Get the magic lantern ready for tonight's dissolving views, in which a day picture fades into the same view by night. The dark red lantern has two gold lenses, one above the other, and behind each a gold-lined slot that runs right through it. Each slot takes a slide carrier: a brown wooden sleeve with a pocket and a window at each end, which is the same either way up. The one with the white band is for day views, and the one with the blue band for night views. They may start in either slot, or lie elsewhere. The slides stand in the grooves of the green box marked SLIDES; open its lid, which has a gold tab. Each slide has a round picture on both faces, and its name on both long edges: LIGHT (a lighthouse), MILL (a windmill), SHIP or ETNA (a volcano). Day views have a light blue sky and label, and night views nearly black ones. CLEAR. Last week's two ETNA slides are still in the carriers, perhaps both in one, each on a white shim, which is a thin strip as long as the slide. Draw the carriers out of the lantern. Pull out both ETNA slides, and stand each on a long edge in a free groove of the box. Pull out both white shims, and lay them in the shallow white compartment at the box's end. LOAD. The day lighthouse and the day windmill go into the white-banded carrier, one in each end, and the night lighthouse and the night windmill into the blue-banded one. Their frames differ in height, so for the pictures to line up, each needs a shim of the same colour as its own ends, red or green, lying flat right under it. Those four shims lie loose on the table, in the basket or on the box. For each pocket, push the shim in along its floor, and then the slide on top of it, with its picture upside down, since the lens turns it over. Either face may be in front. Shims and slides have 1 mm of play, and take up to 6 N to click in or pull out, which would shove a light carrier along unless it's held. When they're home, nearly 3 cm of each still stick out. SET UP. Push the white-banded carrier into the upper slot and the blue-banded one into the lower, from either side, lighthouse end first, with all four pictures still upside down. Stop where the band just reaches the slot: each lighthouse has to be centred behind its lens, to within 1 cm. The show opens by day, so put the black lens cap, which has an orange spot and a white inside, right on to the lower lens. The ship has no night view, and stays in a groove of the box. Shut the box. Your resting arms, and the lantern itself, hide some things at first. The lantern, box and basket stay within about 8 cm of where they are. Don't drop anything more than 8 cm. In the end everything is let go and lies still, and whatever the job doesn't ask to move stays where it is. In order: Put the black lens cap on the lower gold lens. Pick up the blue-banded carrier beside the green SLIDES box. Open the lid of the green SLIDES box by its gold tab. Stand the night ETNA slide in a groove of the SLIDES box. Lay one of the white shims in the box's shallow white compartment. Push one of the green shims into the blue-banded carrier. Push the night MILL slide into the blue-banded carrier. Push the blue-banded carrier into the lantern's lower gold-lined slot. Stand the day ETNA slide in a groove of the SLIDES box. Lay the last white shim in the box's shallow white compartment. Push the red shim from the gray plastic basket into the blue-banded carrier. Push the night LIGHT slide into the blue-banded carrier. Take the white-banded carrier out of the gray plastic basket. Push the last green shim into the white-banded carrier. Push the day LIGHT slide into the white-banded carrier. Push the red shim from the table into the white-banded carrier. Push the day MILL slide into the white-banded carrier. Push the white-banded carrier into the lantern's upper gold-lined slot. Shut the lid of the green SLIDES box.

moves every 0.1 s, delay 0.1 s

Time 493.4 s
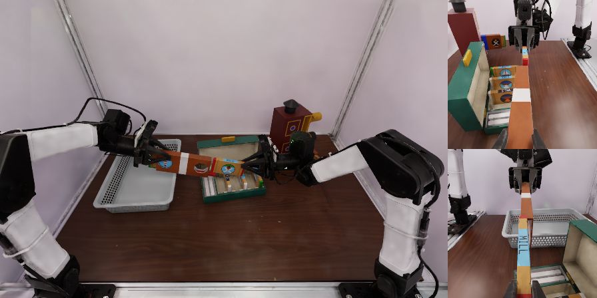C539 R515615375400505498498499600012 L461607376596528503503500400021

R499501502 L503489500
R499501502 L502492499
L501495499
L501496499
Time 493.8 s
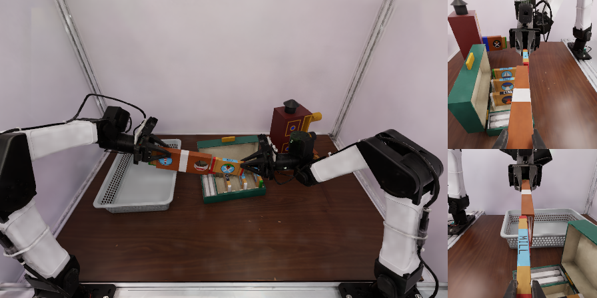C539 R515615376400505499499499600012 L461605377596528503503501400021

L501496499
L501496499
L501496499
L501496499
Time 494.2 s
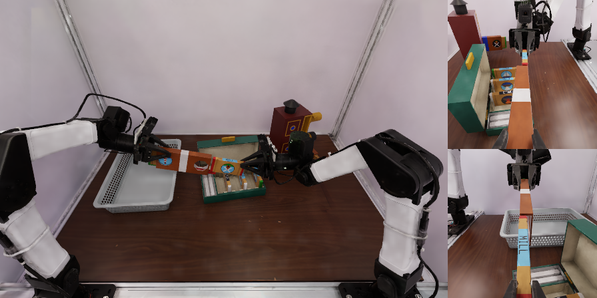C539 R515616376400506499499499600012 L461605377596528503503500400021

L501497499
L501498499
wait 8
L500497500
L500495500
L500495500
L500496500
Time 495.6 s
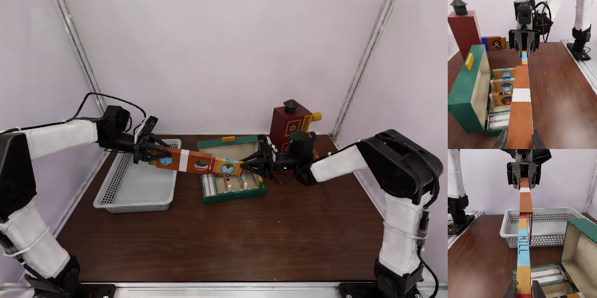C539 R515616376400506499499500600012 L461604377596528503502501400021

L500497499
L500498499
L500498499
L500498499
L500498500
L500498500
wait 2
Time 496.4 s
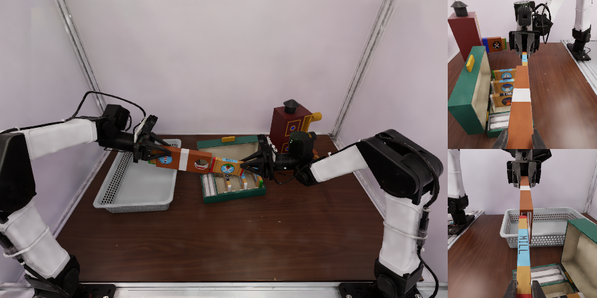C539 R515616376400506499499500600012 L461603377596528503502501400021

hold
hold
L500500499
L500500498
L500500498
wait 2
L500501498
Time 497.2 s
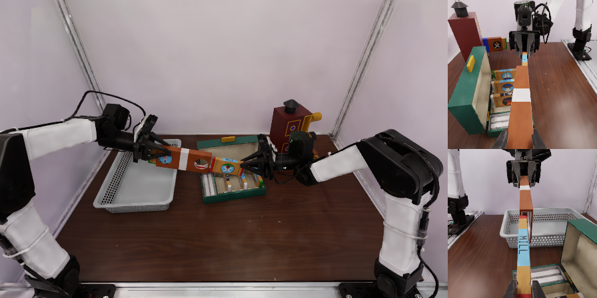C539 R515616376400506499499499600012 L461603377596528503503501400021

hold
L500501498
L500502499
L500502499
L500502499
L500502499
L500502499
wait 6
R498500500
R495500501
R492499500
R491498501
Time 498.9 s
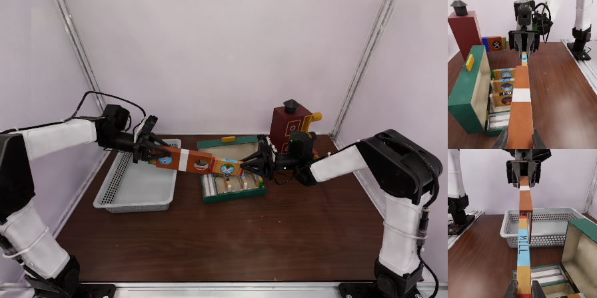C539 R514616376400506498498500600012 L461604376596528503503501400021

R490496501
R491495501
R491495501
R492496501
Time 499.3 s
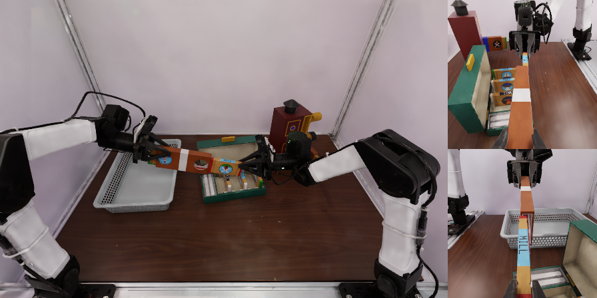C539 R513616376400506498498500600012 L461603377596528503503501400021

R492496500 L502499499
R492496500 L502499499
R492496500 L502499499
R493496500 L502499499
R493496500 L502499499
R493496499 L502499498
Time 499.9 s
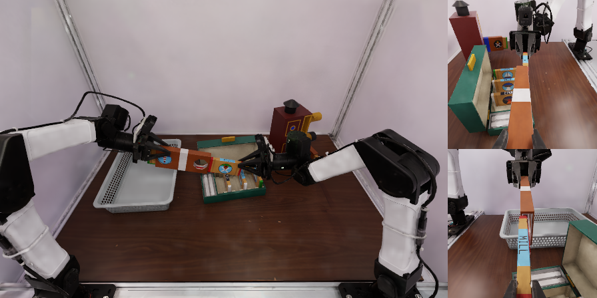C539 R513616376400506498498500600012 L461603377596528504503501400021

R493496499 L502499498
R498498498 L502499498
R503500498501499501490 L502499498
R509498498 L502499498
R515497498500499501490 L502499498
R515497499 L502499498
R517495500 L502500498
R517493501 L500499499
R518491502500501501490
R518490501 L498500501
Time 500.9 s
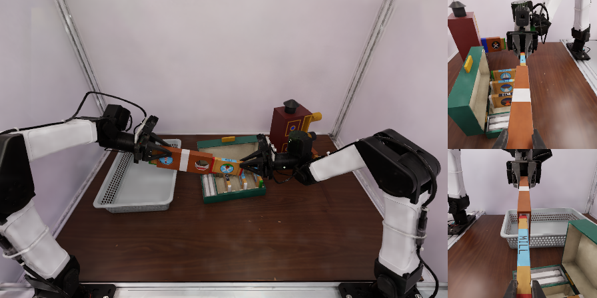C539 R515616377400506498498500600012 L462603376596528502502501400021

R512491499 L497500501
R507492497 L497501502
R503494495 L498501502
R503494496
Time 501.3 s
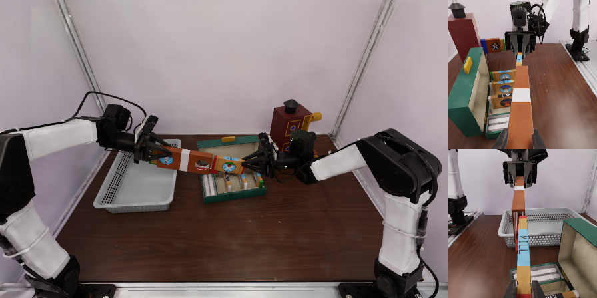C539 R516615378400506499499500600012 L462603376596527502502501400021

R505494497
R505494497
R505494497
R505494497
R505494497
R505494497
R505494497
R504494498
R502495498
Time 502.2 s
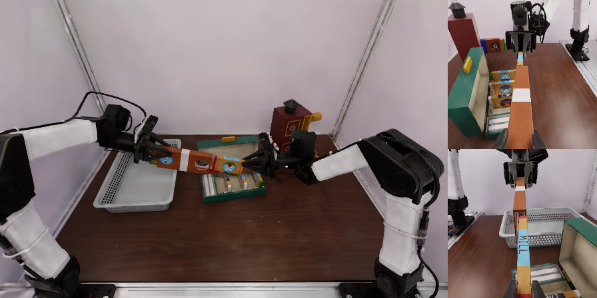C539 R516614377400505499499500600012 L462603376596527502502501400021

R501498499
hold
hold
hold
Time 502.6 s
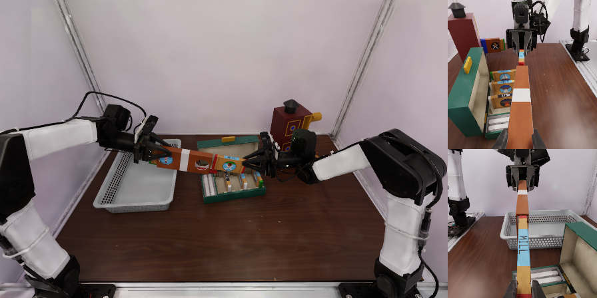C539 R516614376400505498498499600012 L462603376596527502502501400021

hold
hold
R501502501
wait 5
R497500500 L500499500
R495500500 L501498501500499501490
R495500500 L501498501
R496500501 L501498501
R497500502 L500497501
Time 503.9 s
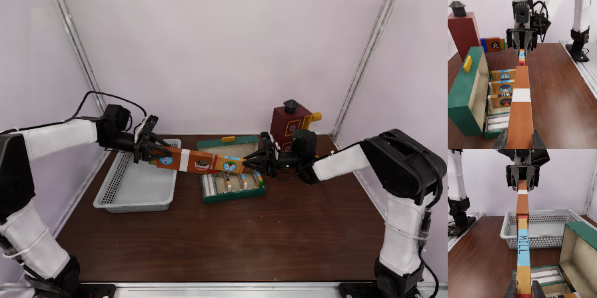C539 R517614377400505498498499600012 L462603376596528502502499400021

R497500502 L500496501
R497500502 L501494501
R497500502 L501492501
R497500502 L501492502
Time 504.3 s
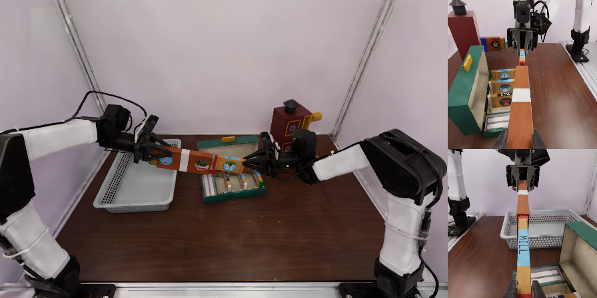C539 R517614377400505498498499600012 L462603376596528502503498400021

R497500502 L501491502503499500490
R497500502 L501491502503499500490
R497500502 L501491501504500500490
R497500501 L501492502505500500490
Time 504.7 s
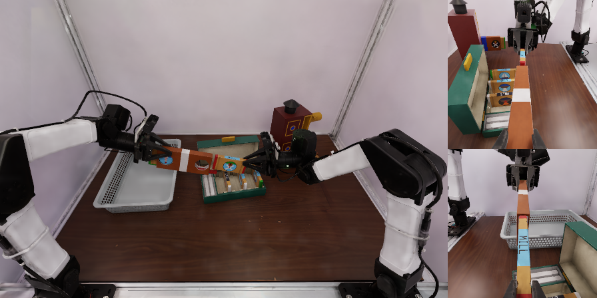C539 R517614377400505498498499600012 L462603376596528502503497400021

R498500501 L501493502505500500490
R498502500 L501493502505500500490
R499503501 L501493502504500500490
R500503501 L501495502503500500490
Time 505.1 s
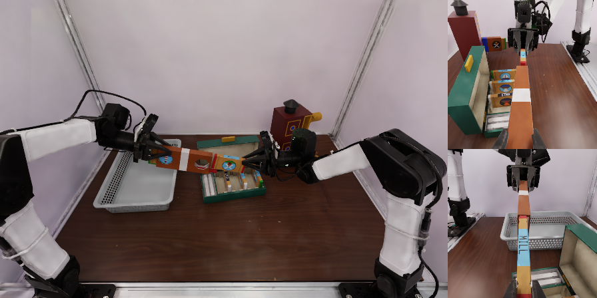C539 R516613377400504498498499600012 L462602376596528503504499400021

R500502501 L501498501
hold
hold
hold
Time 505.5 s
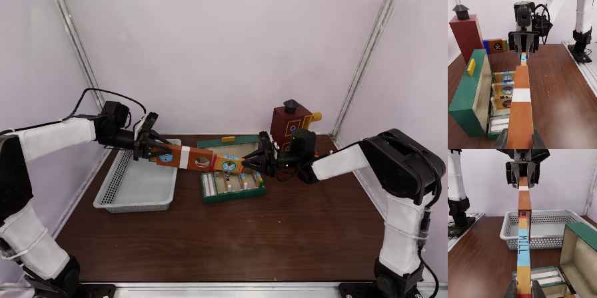C539 R516614377400505498498500600012 L462601376596528504503502400021

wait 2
L500501498
L500501497
L500501497
L499502497
L499502498
L500503498
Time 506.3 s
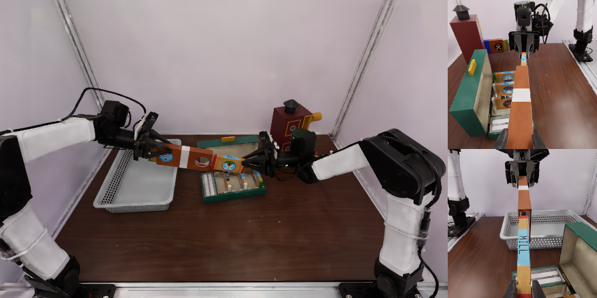C539 R516614377400505498498500600012 L462601376596528504504502400021

L499503498
L499503498
L500503498
L500503498
L500502498
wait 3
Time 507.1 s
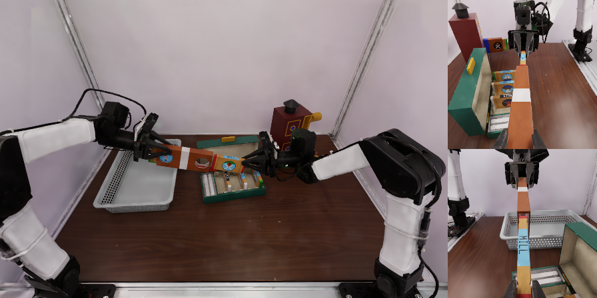C539 R516614377400505498498500600012 L462601376596528504504501400021

hold
L500498499
L500496499
L500496499
L501497499
L501497500
L501498500
L500498500
L500498500
L500498500
L500498500
L500498500
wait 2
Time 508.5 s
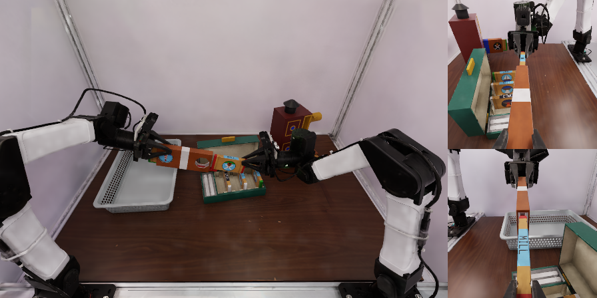C539 R516614377400505498498500600012 L462601376596528504504501400021

hold
hold
hold
L501498501
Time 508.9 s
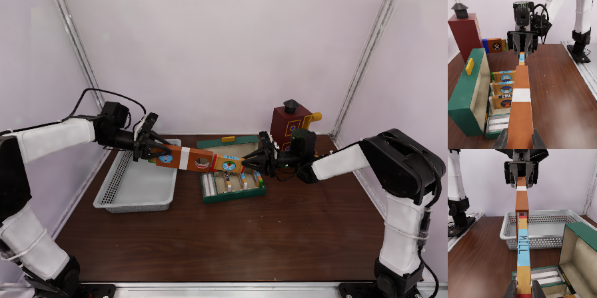C539 R516614377400505498498500600012 L462601375596528504504500400021

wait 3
R498500500
R495500501500501500490
R492500501
R490499501
R488498500
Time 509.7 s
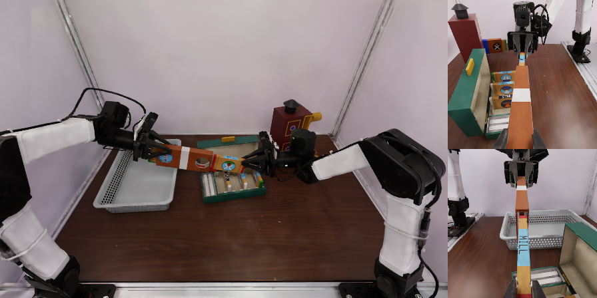C539 R515613377400505499499499600012 L462601376596528504504500400021

R488497500
R491499501
R494500502
R495500501
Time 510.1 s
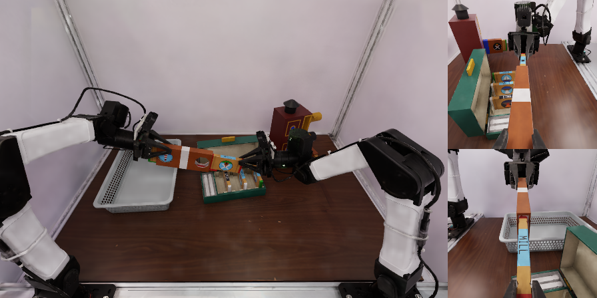C539 R513613376400505499499499600012 L462600376596528504504501400021

R495500501
R495500501
R496500501
R498502501
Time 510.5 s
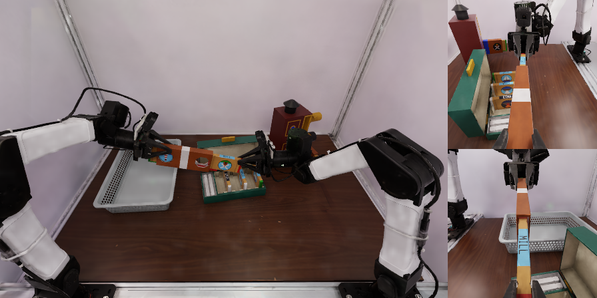C539 R512612376400505499499499600012 L462600376596528504503501400021

R500502501
R500502501
R500502501
R500502501
R501502500
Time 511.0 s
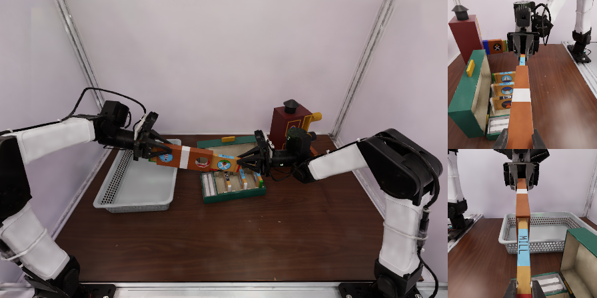C539 R512612377400505499499499600012 L462600376596528504503501400021

R501502500
R501502500
hold
R501502500
hold
hold
R501502500
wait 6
R498500500
R495499500499499500490
R493498500
R490497500
R488495499
R486493499
